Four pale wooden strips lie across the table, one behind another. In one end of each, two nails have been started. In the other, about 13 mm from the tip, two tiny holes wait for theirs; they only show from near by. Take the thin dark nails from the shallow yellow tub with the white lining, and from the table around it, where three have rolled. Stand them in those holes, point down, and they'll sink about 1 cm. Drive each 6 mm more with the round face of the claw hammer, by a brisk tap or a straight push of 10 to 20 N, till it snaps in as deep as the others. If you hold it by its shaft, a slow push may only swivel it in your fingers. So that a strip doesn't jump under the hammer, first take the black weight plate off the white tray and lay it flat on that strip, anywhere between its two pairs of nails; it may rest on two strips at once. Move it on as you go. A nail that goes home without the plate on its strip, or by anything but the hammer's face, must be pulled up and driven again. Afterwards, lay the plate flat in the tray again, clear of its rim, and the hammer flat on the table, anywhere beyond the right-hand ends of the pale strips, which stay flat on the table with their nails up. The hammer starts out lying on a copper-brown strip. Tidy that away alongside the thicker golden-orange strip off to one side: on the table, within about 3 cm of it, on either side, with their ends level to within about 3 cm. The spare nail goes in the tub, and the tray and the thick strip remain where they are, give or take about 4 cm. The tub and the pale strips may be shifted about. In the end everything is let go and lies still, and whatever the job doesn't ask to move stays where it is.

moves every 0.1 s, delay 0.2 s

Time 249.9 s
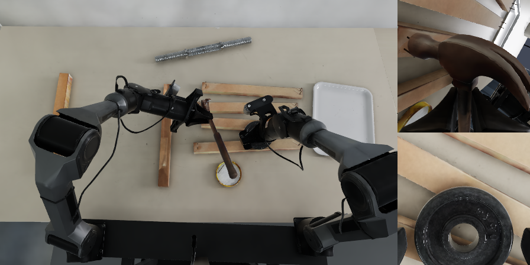C570 R547705324491597523591499541106 L508689330587549498547419535013

R500507499 L502452512505500492490
R500505498 L493453521504497497490
R500504498 L488453526503495500490
R500504499 L490457522505496499490
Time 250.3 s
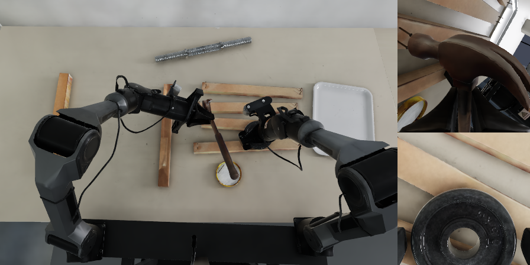C570 R547706324491597523591499541106 L509686329588548496546420539013

R500504499 L494465521507497496490
R500503499 L498471519509497495490
R500502499 L499474520509497494490
L500475520509497494490
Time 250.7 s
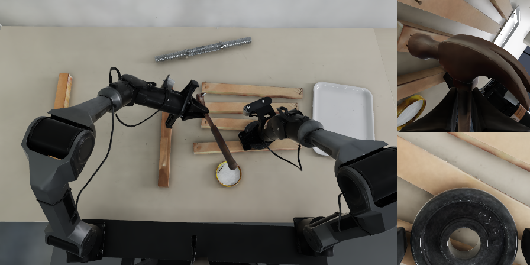C570 R547707324491597522591499541106 L505685333585552498548424544013

L500475519509497493490
L500474519509497493490
L500474519509497493490
L500475518509497493490
